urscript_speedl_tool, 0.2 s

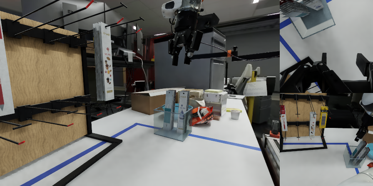R 148 -37 518, -13 99 -7, 48 0 -88, 53. Camera 267, 0 13 99, 100 2 0

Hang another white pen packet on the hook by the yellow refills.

speedl(in_tool([0.036, -0.084, 0.023, -0.05, -0.03, -0.25]), a=5)
rq_move(99)
